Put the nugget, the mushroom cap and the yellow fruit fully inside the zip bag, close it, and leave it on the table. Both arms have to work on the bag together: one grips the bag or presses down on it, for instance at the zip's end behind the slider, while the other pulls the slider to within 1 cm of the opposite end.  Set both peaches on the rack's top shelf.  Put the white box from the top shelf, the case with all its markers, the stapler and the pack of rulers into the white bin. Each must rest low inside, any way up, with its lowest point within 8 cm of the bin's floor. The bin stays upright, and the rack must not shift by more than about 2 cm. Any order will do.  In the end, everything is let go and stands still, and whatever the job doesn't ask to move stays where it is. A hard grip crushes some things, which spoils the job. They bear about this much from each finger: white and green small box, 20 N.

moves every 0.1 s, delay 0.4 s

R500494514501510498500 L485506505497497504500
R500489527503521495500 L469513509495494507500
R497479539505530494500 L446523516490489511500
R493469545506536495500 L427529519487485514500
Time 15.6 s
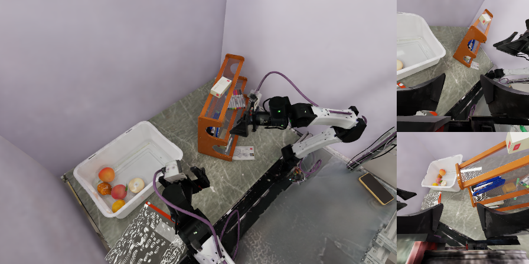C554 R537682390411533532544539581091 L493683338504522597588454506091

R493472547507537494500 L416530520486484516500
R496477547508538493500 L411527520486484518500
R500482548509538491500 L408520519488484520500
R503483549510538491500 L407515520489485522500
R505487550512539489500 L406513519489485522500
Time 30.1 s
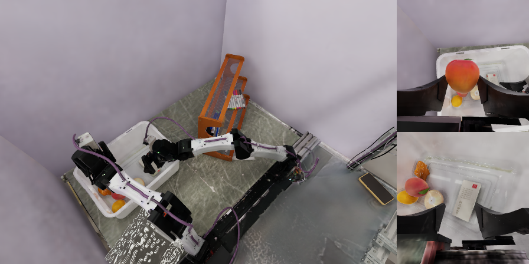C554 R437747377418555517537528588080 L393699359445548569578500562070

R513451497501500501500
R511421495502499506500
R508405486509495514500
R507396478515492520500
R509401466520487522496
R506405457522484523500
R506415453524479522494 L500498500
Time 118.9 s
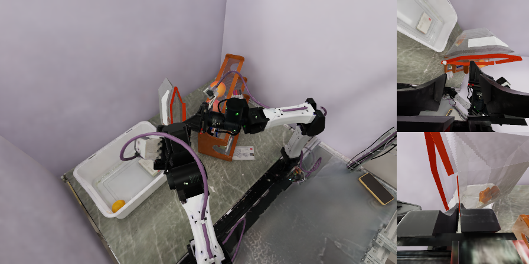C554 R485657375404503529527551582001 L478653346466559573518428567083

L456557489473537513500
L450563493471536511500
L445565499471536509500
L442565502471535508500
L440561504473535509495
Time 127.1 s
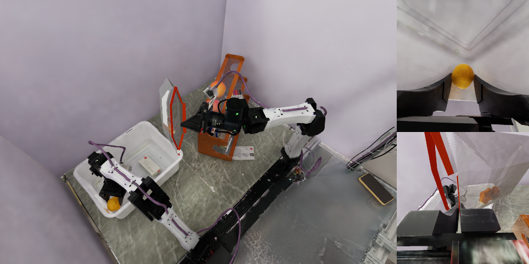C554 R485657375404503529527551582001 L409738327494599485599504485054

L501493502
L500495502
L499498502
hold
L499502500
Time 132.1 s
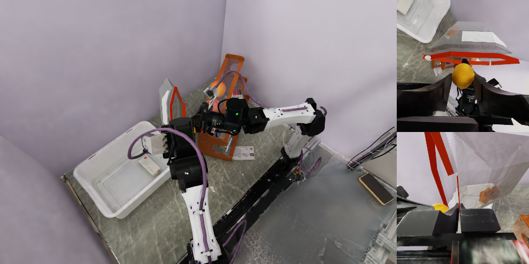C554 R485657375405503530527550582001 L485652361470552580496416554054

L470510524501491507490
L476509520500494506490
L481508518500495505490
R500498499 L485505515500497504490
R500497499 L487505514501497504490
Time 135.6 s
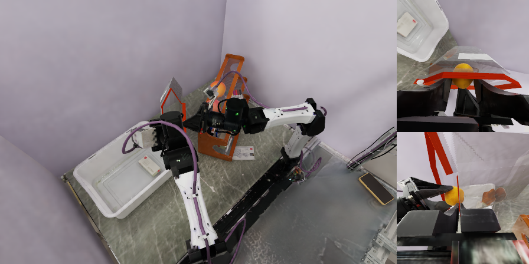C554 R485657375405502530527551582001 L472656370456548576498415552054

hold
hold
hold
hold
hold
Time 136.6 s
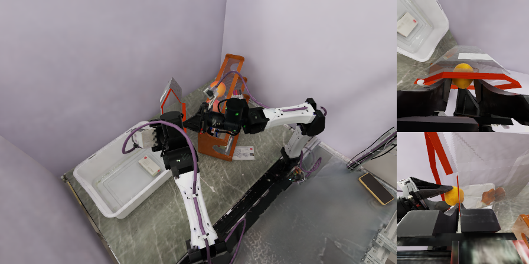C554 R485657375405503530527551582001 L472656370456548576498415553054

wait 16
L500500500500500500520
L500500500500500500520
L500500500500500500517
hold
hold
hold
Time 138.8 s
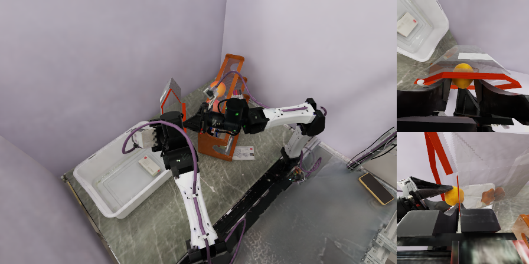C554 R485657375405503530527550582001 L472656370456548576498415552072

hold
hold
hold
hold
hold
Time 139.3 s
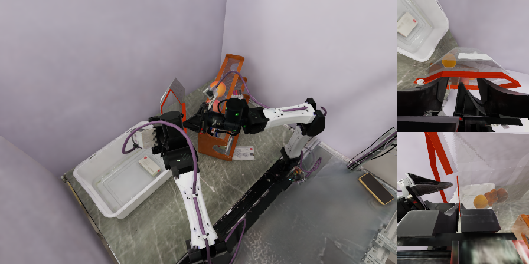C554 R485657375405503530527550582001 L472656370456548576498415552073

hold
hold
hold
hold
hold
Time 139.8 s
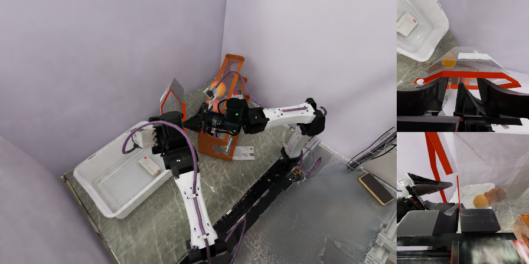C554 R485657375405503530527550582001 L472656370456548576498415552073

hold
hold
hold
hold
hold
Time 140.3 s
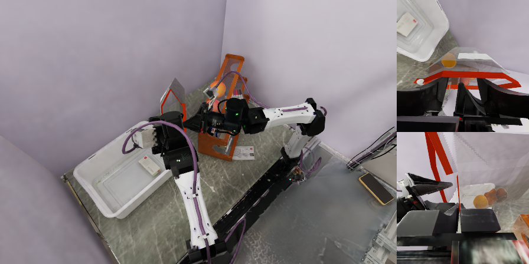C554 R485657375405503530527550582001 L472656370456548576498415552073

hold
hold
hold
hold
hold
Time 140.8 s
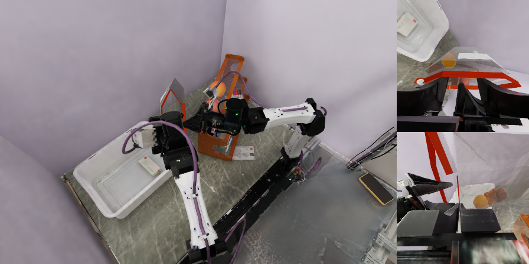C554 R485657375405503530527550582001 L472656370456548576498415552073

hold
hold
hold
hold
hold
hold
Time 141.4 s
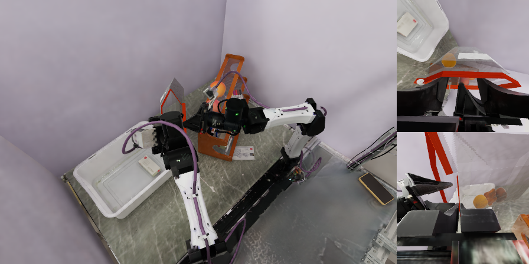C554 R485657375405503530527550582001 L472656370456548576498415552073

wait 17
L507497489498499499500
L514495477497498499500
L523487466497498499500
L529476458
L526468457502500503500
L519470459502501506500
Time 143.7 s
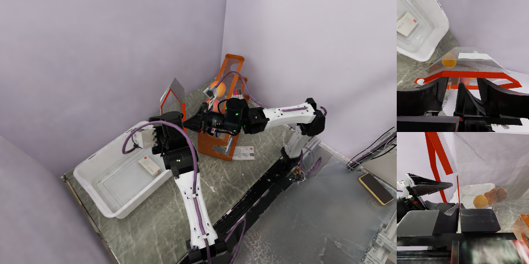C554 R485657375405503530527551582001 L473657369456550575497416554073

R509511492502494488500 L502484462499502513500
R518521483504489477500 L491494466495504519500
R529518476507484470500 L477504463489506526500
R537510472510482469500 L466509459484506531500
R539507474516482472500 L461507461480507532500
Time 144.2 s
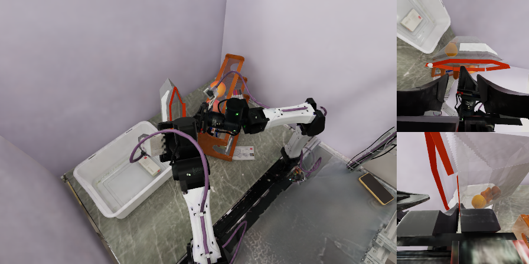C554 R485657375404503529527550582001 L482648357456547577501415552073

R536514478521482474500 L462504464477509532500
R529522482525483476500 L463499469476510531500
R523522485528484479500 L463497471475510530500
R515518487530485485500 L464493471475510531500
R508516488531486489500 L465492470476510531500
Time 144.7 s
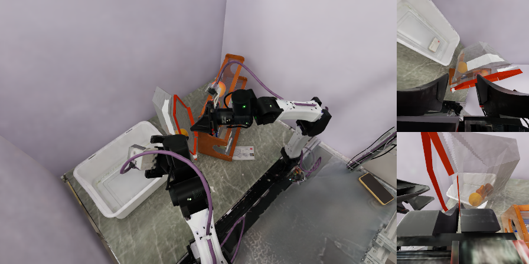C554 R496653366404524512521536591001 L469650340443544569525430566073

R503515490532487492500 L466492470476510531500
R499511491532487494500 L465490470477510532500
R494507492532489497500 L467491473479509529500
R490506493533490499500 L468491476480508526500
R487506492532491502500 L474490483485507519500
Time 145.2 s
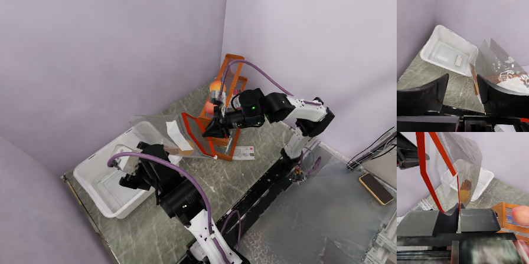C554 R504655359406534503505506600001 L452651326430543557545464582073

R483505491532491504500 L479491489489505514500
R478507489532491505500 L487492497494505509500
R476509487532491506500 L492494503497505506500
R472510483532490508500 L495495506499505504500
R468514479532490508500 L496495506500504503500
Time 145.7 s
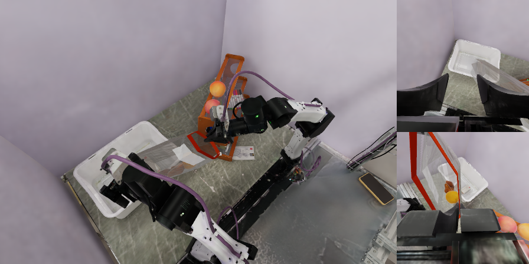C554 R504655354406533498489473596001 L441650314422538549551495586073

R464517473532488509500 L496495506501503502500
R460518470532487510500 L496495506501503502500
R459519466532485510500 L497496505501502502500
R459519464531484510500 L499495503
R460517461529482510500 L500496501
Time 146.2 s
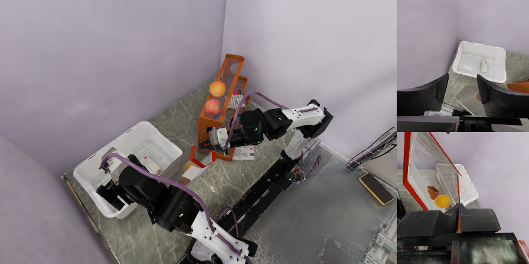C554 R498658346404526493478441578001 L440650313422537550554500584073

R462516461528482510500 L501497500
R466515463525483509500 L502498500
R470514466523485508500
R473511468521486508500
R475506469519487509500
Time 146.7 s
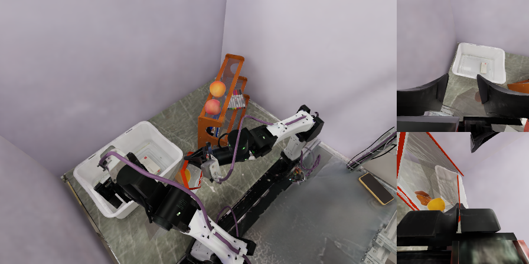C554 R486663335403519482475417549001 L439649315422535552555500583073

R477505472516488510500
R478505474514489511500
R480521476510492508500
R480539478507495504500
R483562479504495498500
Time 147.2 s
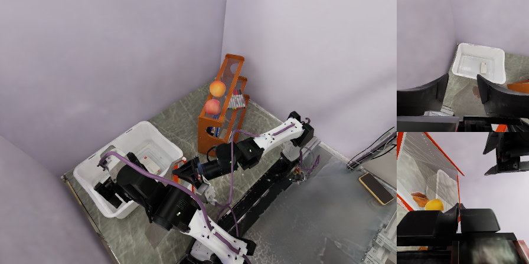C554 R477669325406518471475406523001 L439649315422535552555500583073

R485578480503494494500
R491574485495489489500
R497560489486485486500
R501542495479483486500
R502530503475483486500
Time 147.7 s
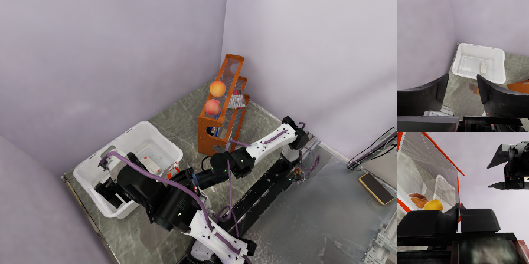C554 R473680319408516466478404514001 L439649315422535552555500583073

R504528510476482487500
R508524511477480489500
R513527513482478494500
R517530515486475498500
R517536517494476504500
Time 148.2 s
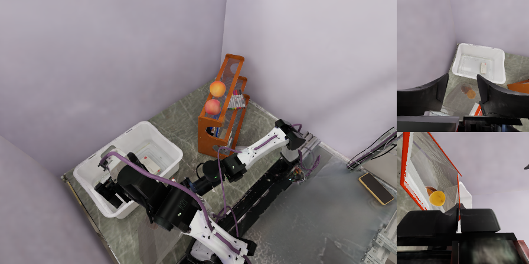C554 R473700318419524447458412524001 L439649315422535552555500583073

R515539517501477509500
R511543513508479515500
R509552510514481518500
R507560507519486519500
R505563508522491519500
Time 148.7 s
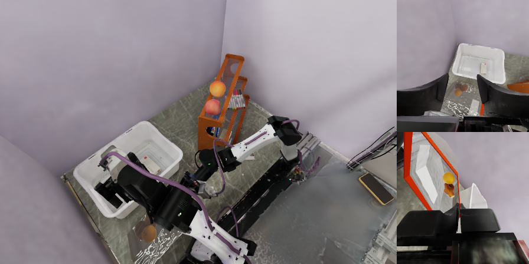C554 R478714327434520428448418525001 L439649315422535552555500583073

R504557507523494520500
R503550506523496521500
R503545506520497517514
R503543505517498513506
R502537505511500506514
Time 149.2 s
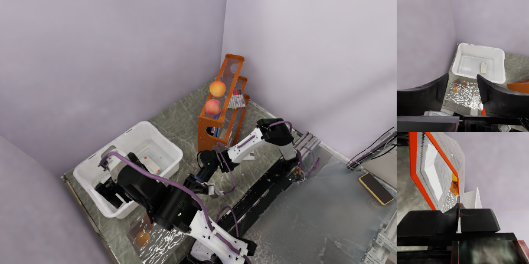C554 R481730329442520421466406501001 L439649315422535552555500583073

R502533505507501501507
R501528505504501497509
R501525504503501496500
R501525504502501495500
R501525504502502495500
